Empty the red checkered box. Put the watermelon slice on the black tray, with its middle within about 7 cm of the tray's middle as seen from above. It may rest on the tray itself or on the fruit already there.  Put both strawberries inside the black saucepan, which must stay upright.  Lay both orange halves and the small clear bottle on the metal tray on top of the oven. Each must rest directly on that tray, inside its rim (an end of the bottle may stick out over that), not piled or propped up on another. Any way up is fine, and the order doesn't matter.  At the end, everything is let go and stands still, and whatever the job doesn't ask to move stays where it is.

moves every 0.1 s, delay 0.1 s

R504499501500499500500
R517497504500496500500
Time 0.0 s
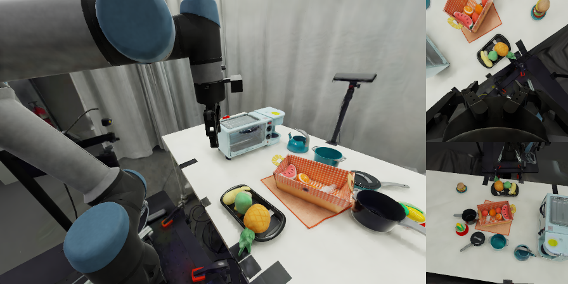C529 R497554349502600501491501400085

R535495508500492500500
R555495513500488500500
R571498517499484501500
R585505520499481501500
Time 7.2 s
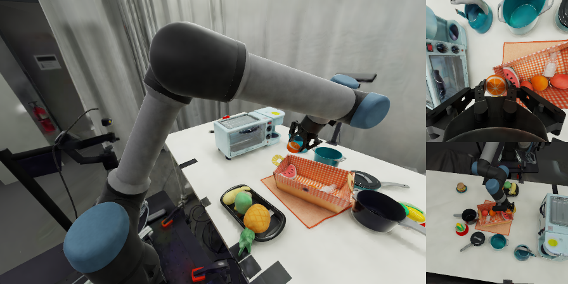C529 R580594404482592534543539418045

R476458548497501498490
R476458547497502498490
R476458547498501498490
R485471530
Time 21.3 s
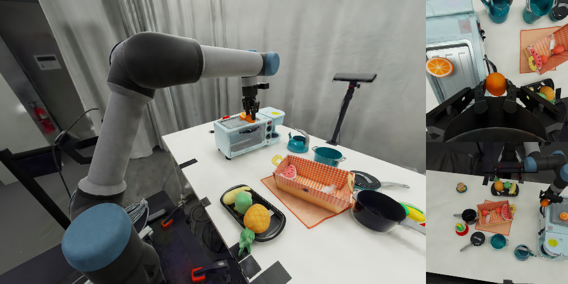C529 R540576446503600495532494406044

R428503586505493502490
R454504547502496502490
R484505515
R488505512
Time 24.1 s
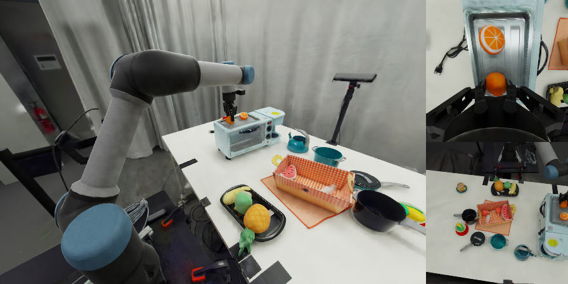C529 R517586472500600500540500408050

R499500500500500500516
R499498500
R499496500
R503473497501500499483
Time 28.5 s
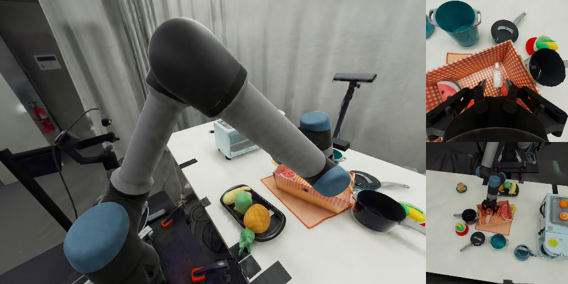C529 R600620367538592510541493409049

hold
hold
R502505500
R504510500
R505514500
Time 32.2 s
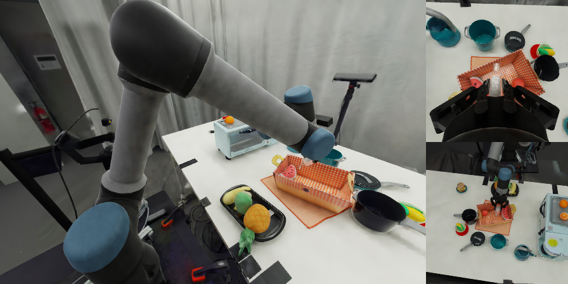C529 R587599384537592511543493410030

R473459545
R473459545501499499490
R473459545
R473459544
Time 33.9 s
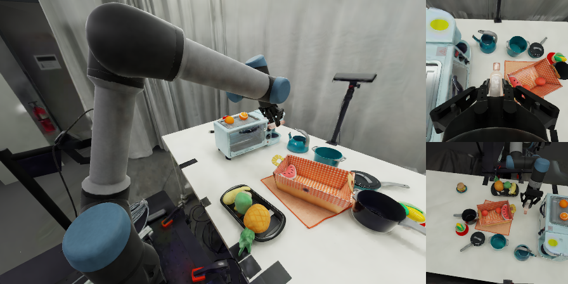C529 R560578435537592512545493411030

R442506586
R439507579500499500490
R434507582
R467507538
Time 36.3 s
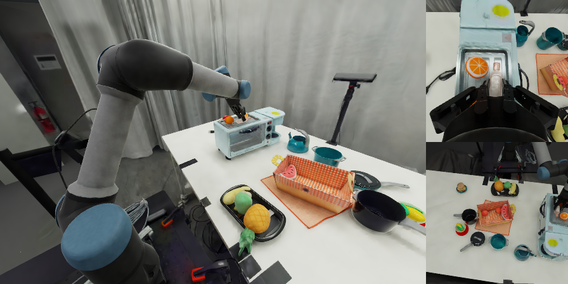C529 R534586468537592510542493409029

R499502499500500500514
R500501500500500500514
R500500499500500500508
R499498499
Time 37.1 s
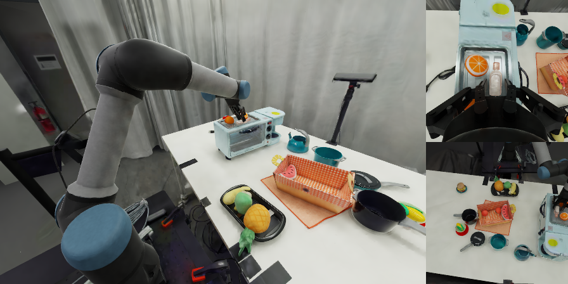C529 R532582467537592510542493409043

R502462483494504503515
R513466474491506505514
R517467470491507506500
R513477479494505503500
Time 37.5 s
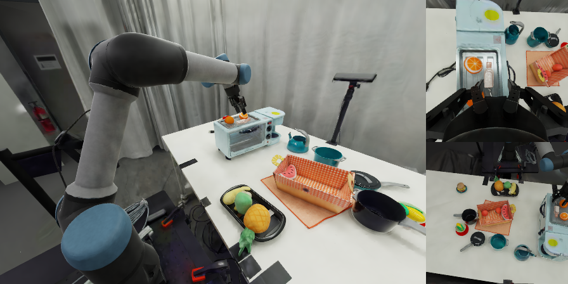C529 R534571459532595498537486408058

R507488490498502501500
R502497499
R501497499
R501496499
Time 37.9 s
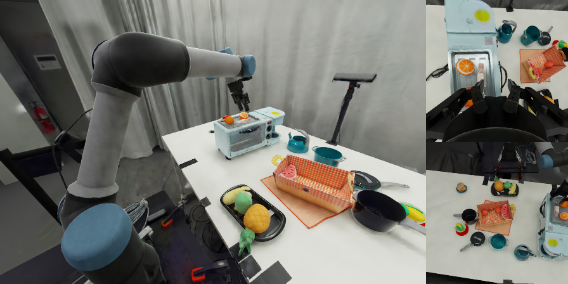C529 R536569457531595496536484408058

R501496499
R501497499
R500498500
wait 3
R511505492499501500500
R540523468496503500500
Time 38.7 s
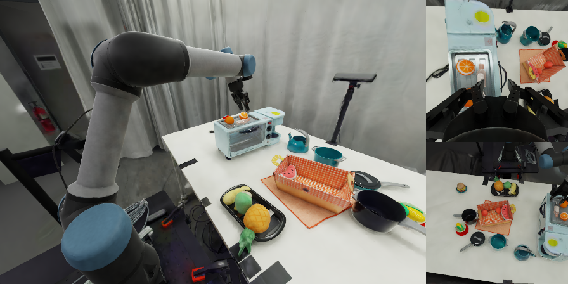C529 R537568456531595496535484408058

R577548433492505502500
R604573394489506503500
R573555420492504503500
R571561402491505504500
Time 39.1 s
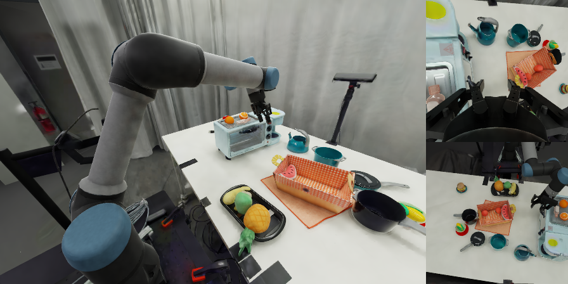C529 R567586427529594484530475408058

R570570379490506507500
R561564391491506506500
R545560390492505507500
R534558390492505507500
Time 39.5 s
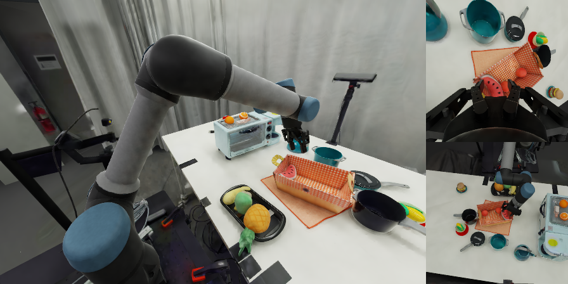C529 R587604395522594474526468409058

R528551402493504506500
R515538427495504505500
R506527452497502504500
R505523460498502504500
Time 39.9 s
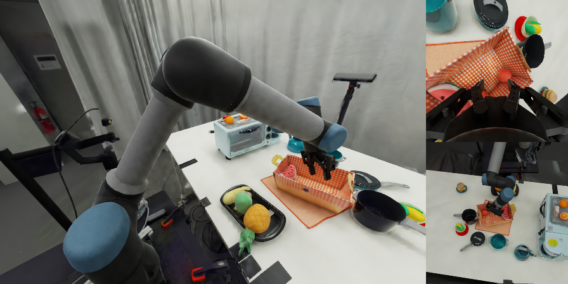C529 R597620361514593466523463410058

R500510489
R499506499
R499506499
R498506499
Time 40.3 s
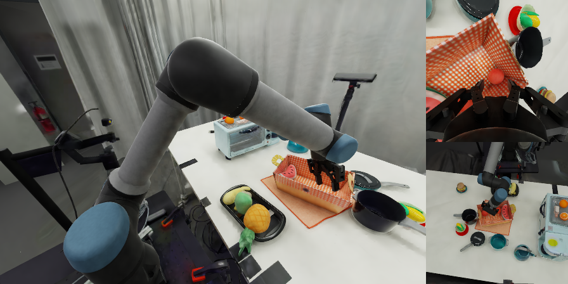C529 R597621358513593465523463410058

R499504500
R499503500
hold
hold
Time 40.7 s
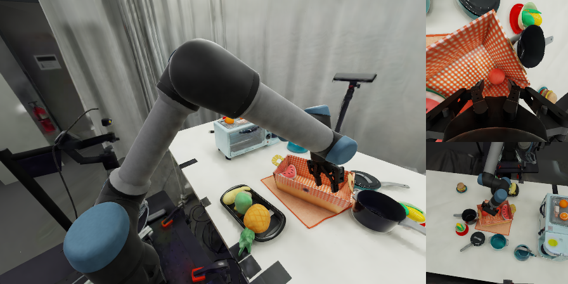C529 R597622358513593465523463410058

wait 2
R501504498
R502508496
R503512495
R502513495
R502513495
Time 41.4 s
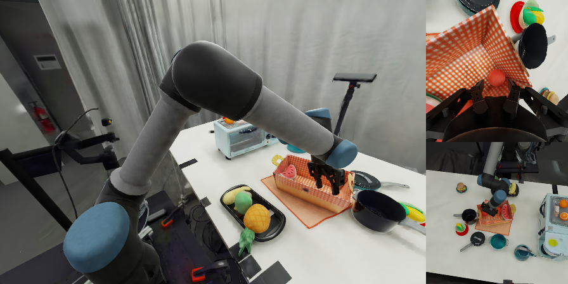C529 R598625357513593465523463410058

R501512495
R502512495
R501513495
R501511495
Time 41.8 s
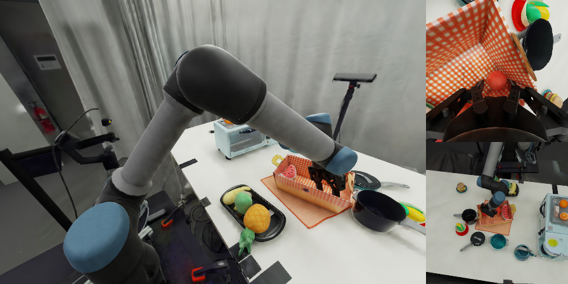C529 R599630356513593465523463410058

R501509496
R501506497
R500505498
R500502498500500499460
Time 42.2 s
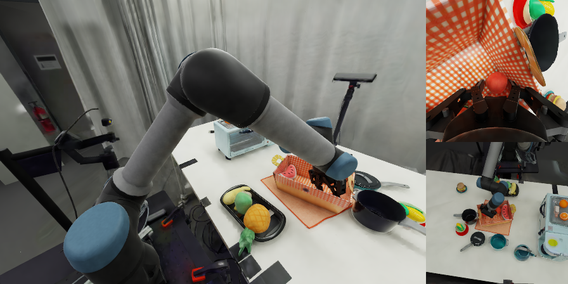C529 R599632355513593465523463410058

R500501499500500499460
R500500499500500500460
R500499500500500500460
R500499500500500500460
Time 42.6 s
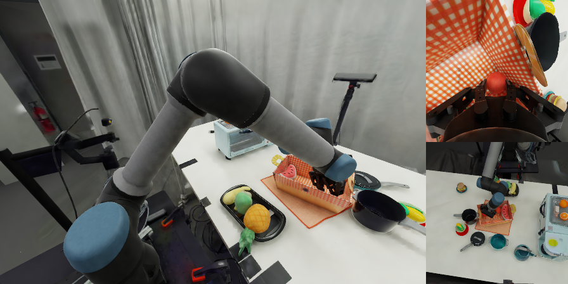C529 R599633354513593465523463410042

R500500500500500500460
hold
hold
hold
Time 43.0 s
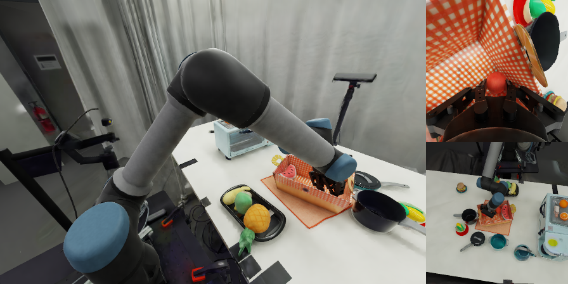C529 R599633354513593465523463410042

hold
R498478507
R496457514501499500490
R496439516504497501490
R498438513506495502490
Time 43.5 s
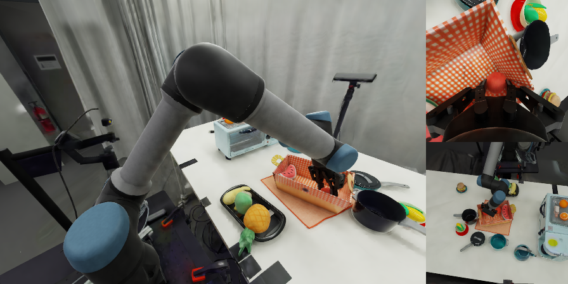C529 R597622358512593466525464410042

R510440501508493504490
R521443490509493504490
R533451477509493504490
R537457473509493504490
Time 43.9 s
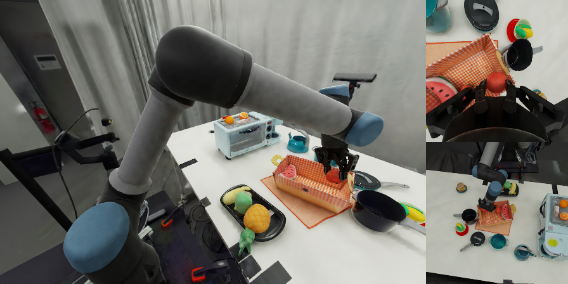C529 R603602356509597477534476409042

R526474481506495502490
R511489491503498501490
hold
R500498500
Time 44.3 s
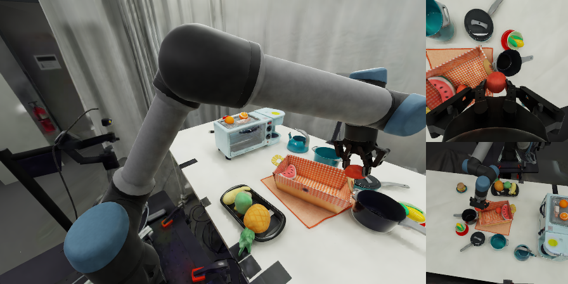C529 R610596351508598483538481410042

R501498500
hold
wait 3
R511509493503497502490
R535529476509492506490
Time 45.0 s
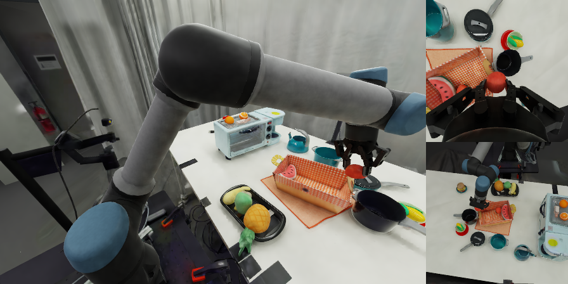C529 R610596351508598483539482410042

R555548458515487509490
R551547458515488507490
R527528476509493504490
R507510493503498501490
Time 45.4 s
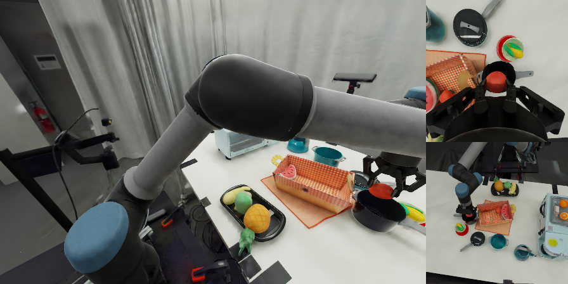C529 R627610338500600500551500414042

R500502500
R499503500
hold
hold
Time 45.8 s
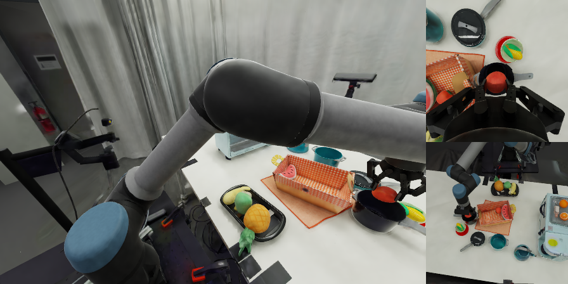C529 R627610338500600500552500414042

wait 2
R500506499
R500511498
R499515497
R499516497
R499517498
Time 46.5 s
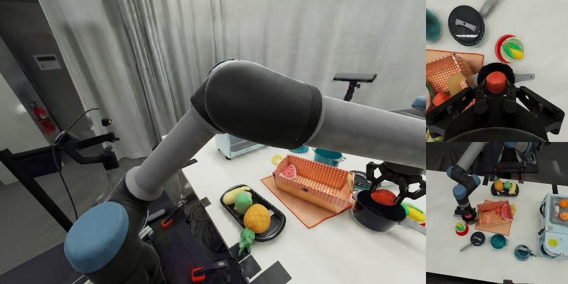C529 R627614338500600500552500414042

R499517498
R499517499
R499517499
R500518500
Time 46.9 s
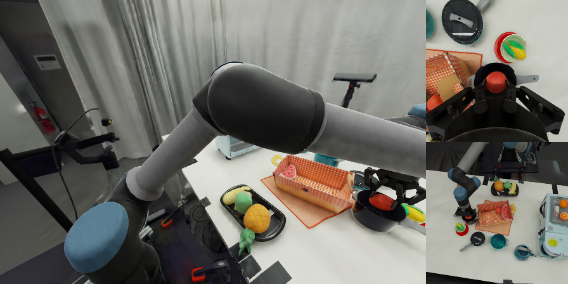C529 R627619337500600500552500414042

R499518500
R499518500
R499517500
R500515500
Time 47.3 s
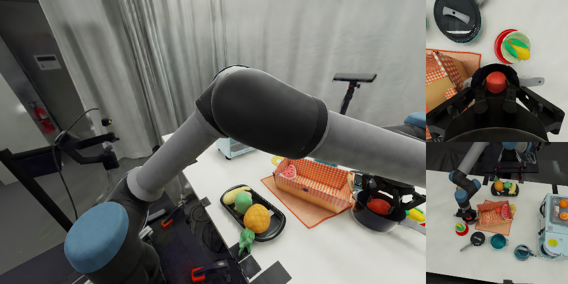C529 R627625337500600500552500414042

R499512500
R499509500
R499507500
R499505500500500500514
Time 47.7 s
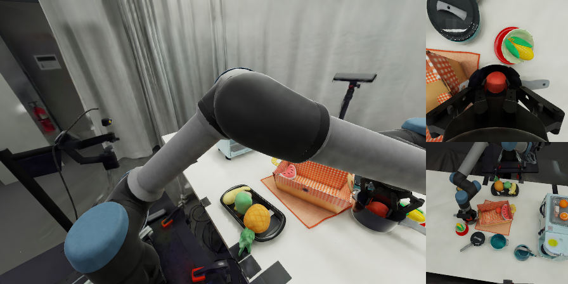C529 R627628337500600500552500414042

R500503500500500500510
R500501500500500500510
R500499500500500500505
R499498500
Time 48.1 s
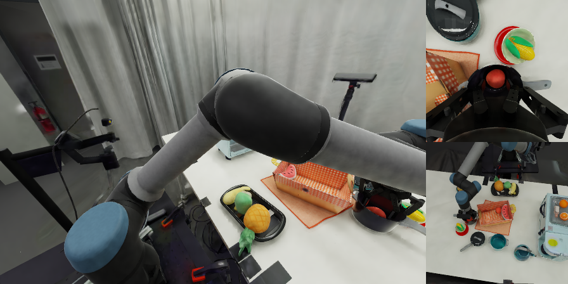C529 R627628337500600500552500414052

R500496500
R500475500
R501456500
R499441501503498502500
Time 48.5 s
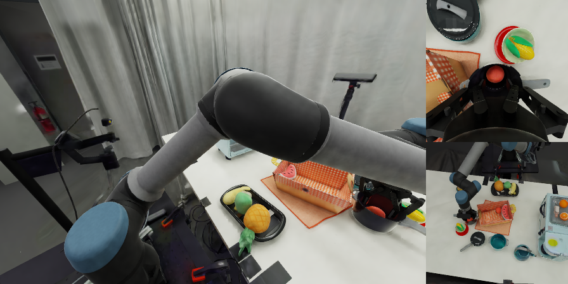C529 R626622337500600500552500414052

R498441503505497504500
R489446513508495506509
R481452521509495507509
R473459530511494507509
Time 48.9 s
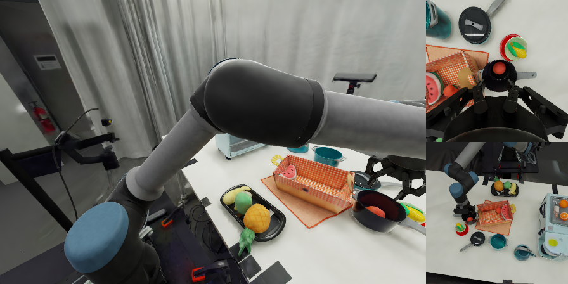C529 R623605341492599508555511417061

R471461533511494507500
R469463535510494507500
R469463535510494507500
R480474523506496504500
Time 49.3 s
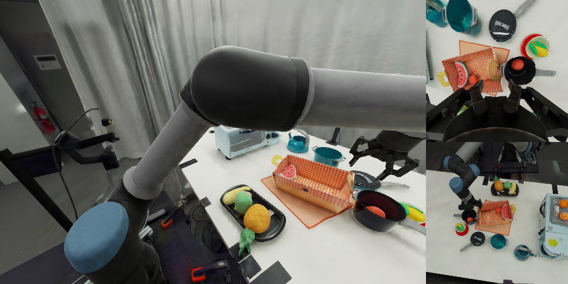C529 R611593352481596519559527424061

R492486511503498501500
R500495502
R500495502
R500495501
R500495501
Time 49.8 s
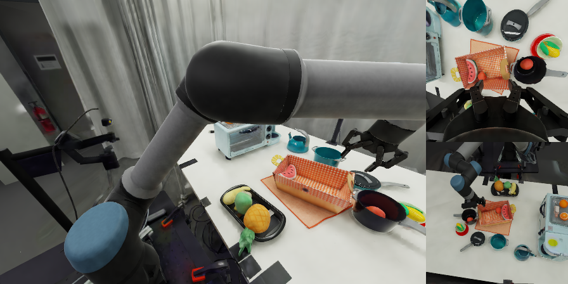C529 R609590355479595522560530426061

R500496501
R500498501
hold
hold
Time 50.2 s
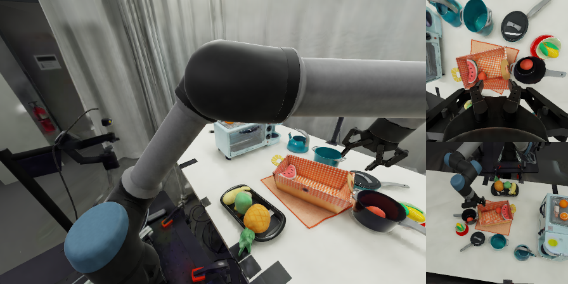C529 R609590355479595522560530426061

hold
R494510510502498502500
R477536533507495506500
R453567560513492511500
R433585574517490515500
R428580570516491515500
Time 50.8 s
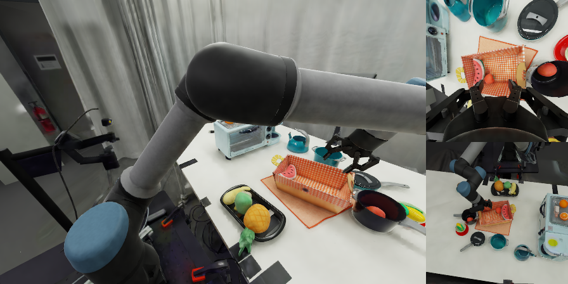C529 R595607372467589531562545435061

R444557548512494511500
R471530523505497505500
R492512505
R499507500
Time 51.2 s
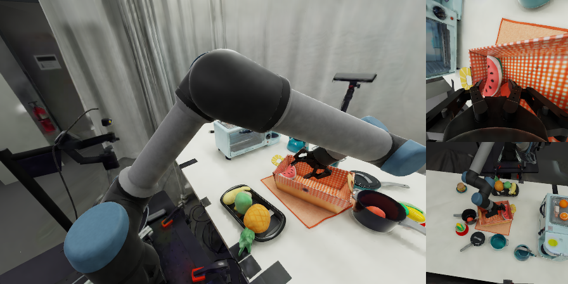C529 R581620384458583537561556444061

R498507500
R499506500
R499504500
R500502500
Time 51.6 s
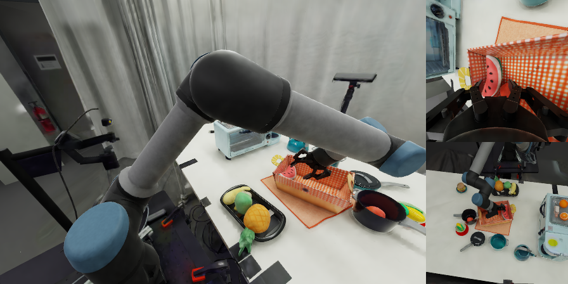C529 R581621384457582537560557444061

R499501499
R500501500
hold
hold
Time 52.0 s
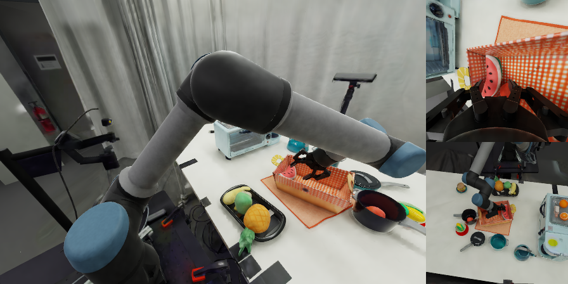C529 R581621384457582537560557444061

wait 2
R497503501
R495507503
R493510505501500501500
R494509506
R493511507
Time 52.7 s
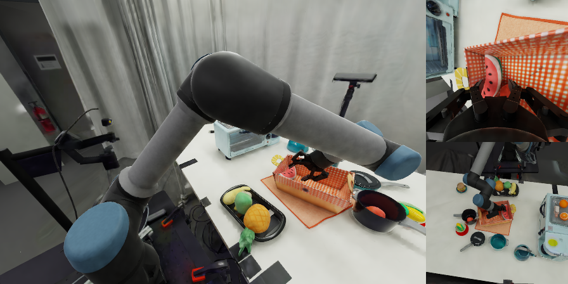C529 R579624385456582538560558444061

R493512507
R493512507
R493512506
R494511505
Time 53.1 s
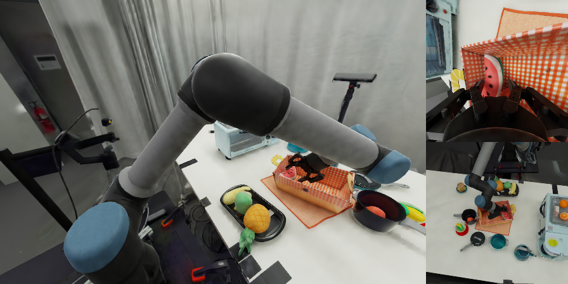C529 R577628387457582538560558445061

R495509504
R497506503
R497505503
R498503502500501500460
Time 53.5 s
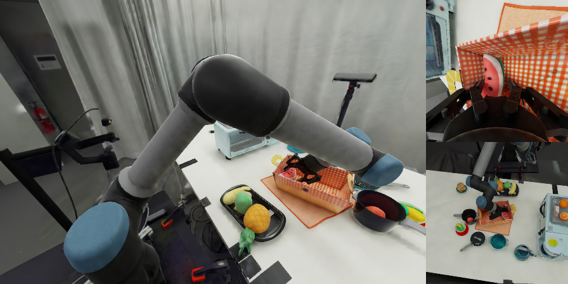C529 R576630388457582538560558445061

R498502501500501500460
R499501501500500500460
R499499500500500500460
R498499500500500500460
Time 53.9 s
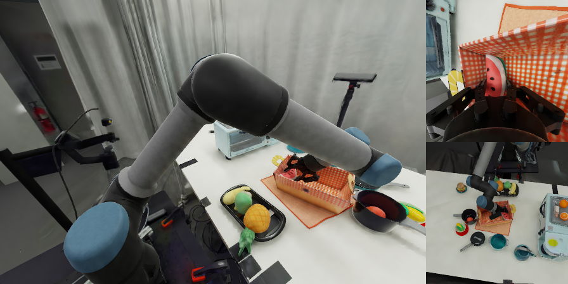C529 R576630388457582538560558444043

R499499500500500500460
R499498500500500500460
hold
hold
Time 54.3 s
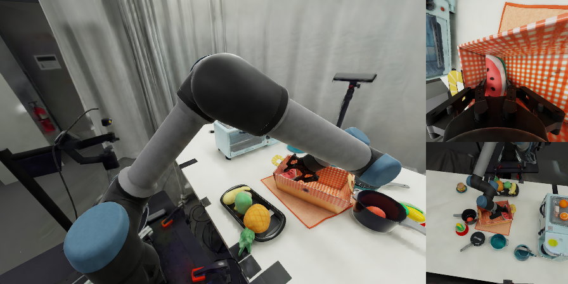C529 R575630388457582538559558444043

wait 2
R508479492
R517458484
R518439481
R513436483
R493440481501494496490
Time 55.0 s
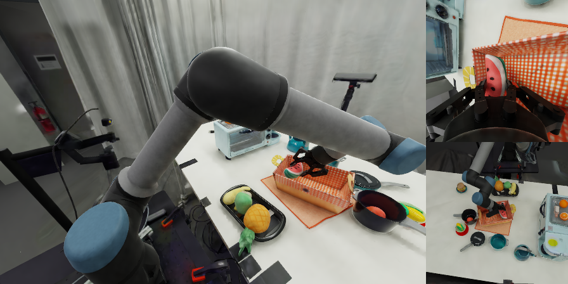C529 R580613383456581538559558444043

R478445478502488493490
R479467484502489494490
R492483492501496497490
R501498498
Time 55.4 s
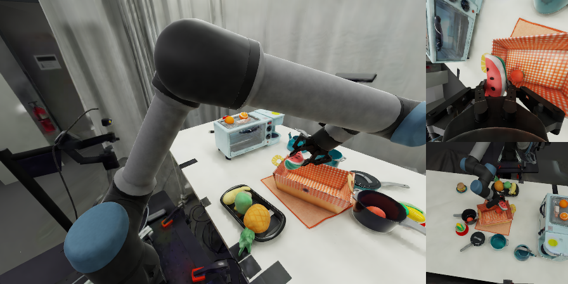C529 R574600378457583535568556452043

R501498499
R501498499
R501498499
hold
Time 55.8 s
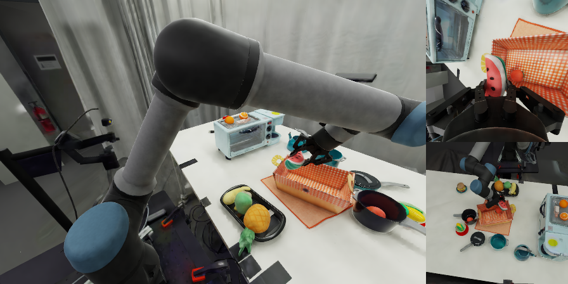C529 R574599377457583535568555452043

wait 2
R500500499500499500490
R497500498501496498490
R493501495503492495490
R489503493504488492490
R486504491505484490490
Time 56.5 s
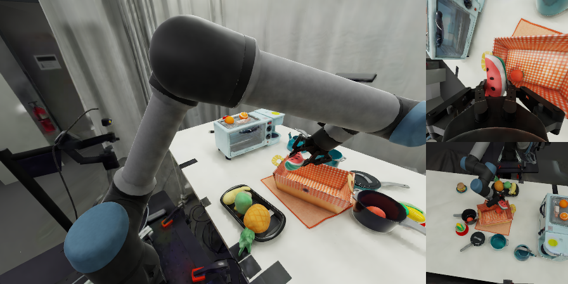C529 R572600376459584535574553459043

R482504489505481488490
R478505487506478486490
R475506485506476485490
R473507484507473484490
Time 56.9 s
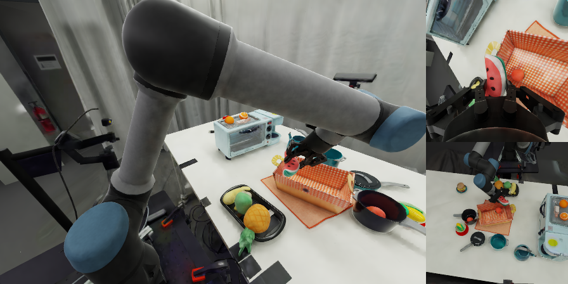C529 R565601371464588531589542484043

R471507484506472484490
R469508484506471484490
R467508483505471484490
R467509483504471485490
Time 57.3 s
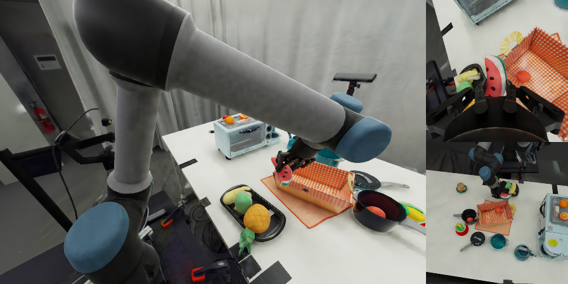C529 R554604365472592527595523521043

R467509484503471485490
R468509485502472486490
R469509486502474488490
R472508487502477490490
